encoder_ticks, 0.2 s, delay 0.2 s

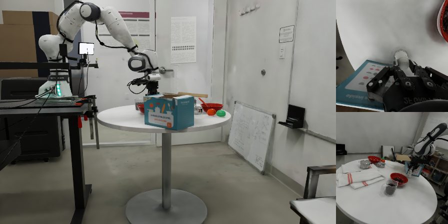R joints -22 44 0 -107 -3 153 17, 591 -239 74, 3 -3 -100, 58 81 0, 32. Camera 435 -1759 321, 16 97 -18, 99 -16 0
1796,2543,2045,831,2008,3792,2236,32

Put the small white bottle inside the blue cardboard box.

1745,2394,2099,802,1995,3643,2023,0
